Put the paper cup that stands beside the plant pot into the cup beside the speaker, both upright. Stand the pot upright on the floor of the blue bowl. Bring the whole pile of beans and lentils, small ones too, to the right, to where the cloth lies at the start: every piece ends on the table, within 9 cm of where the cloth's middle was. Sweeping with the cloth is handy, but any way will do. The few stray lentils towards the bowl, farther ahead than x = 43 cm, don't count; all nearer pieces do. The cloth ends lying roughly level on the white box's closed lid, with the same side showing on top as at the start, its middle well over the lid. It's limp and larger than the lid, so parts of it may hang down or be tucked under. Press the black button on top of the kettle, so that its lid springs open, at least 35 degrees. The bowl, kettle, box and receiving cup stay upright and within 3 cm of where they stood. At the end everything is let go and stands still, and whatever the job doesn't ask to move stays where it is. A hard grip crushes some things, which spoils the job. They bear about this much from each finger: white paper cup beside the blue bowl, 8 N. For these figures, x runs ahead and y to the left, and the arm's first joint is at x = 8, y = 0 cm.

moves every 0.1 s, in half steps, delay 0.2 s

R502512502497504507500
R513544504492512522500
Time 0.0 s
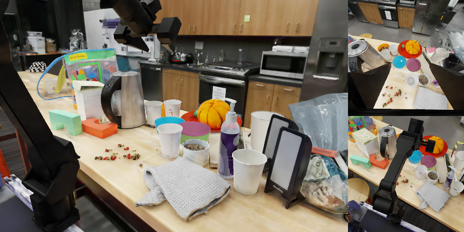C519 R488508422541563566585499447086

R522584506484524542500
R527616503477538558500
R525636493472550567500
R521640482468558567500
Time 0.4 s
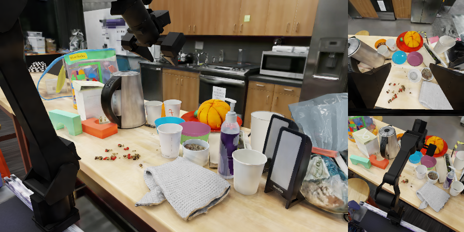C519 R491519423535576555577510437086

R513632475467558563500
R504612471468554555500
R499584474474546544500
R499550482483530526500
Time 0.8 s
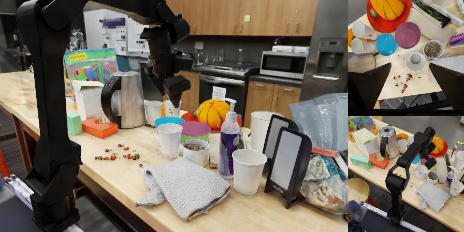C519 R494548418508597522535518408086

R499520494492512510500
hold
hold
hold
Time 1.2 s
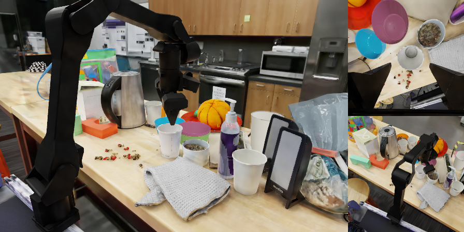C519 R494554416500599514520514403086

hold
R500510502
R501522504
R500518502
R500520502
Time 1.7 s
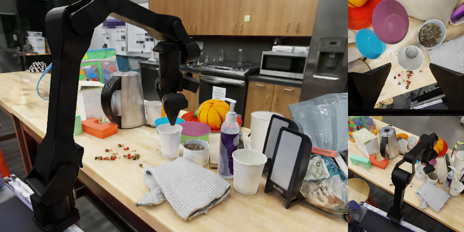C519 R494556417500599514520514403086

R500524502
R500518502
R500520502
R500526502
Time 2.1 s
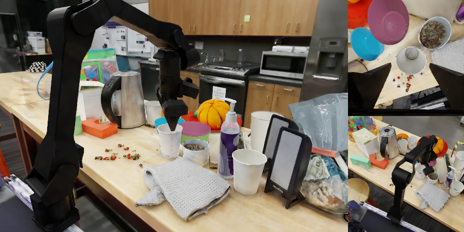C519 R494560417500599514521514403086

R500520500
R500518500
R500524500
R500518500
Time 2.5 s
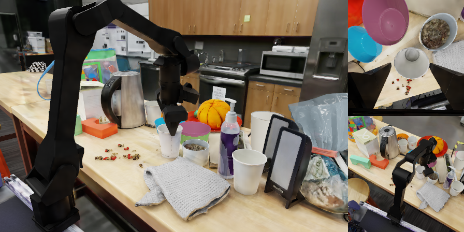C519 R494564417500599514521514403086

R500508500
hold
hold
hold
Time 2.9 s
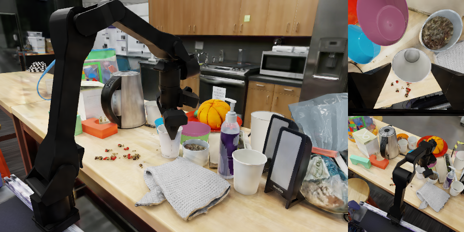C519 R494566417500599514521514403086

R500500500500500500495
R500500500500500500495
R500500500500500500495
R500500500500500500495
R500500500500500500495
hold
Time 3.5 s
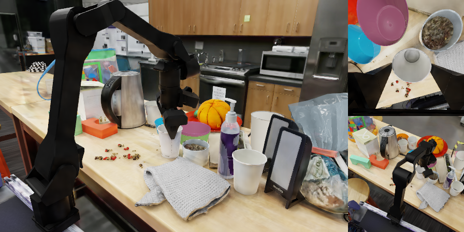C519 R494566417500599514521514403076

hold
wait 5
R500488500
R500476500
R500470500
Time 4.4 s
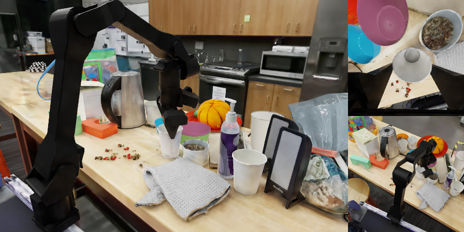C519 R494566417500599514521514403076

R500470500
R500468500
R500468500
R500480500
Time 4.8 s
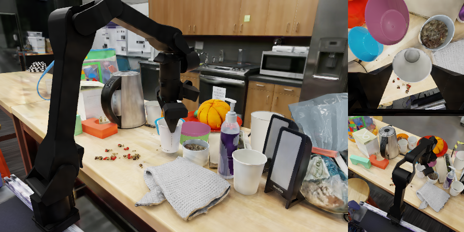C519 R494560417500599514521514403076

R500482500
R500476500
R500470500
R500468500
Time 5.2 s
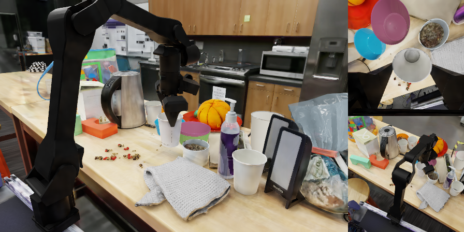C519 R494555417500599514521514403076

R500468500
R500470500
R500482500
R500494500
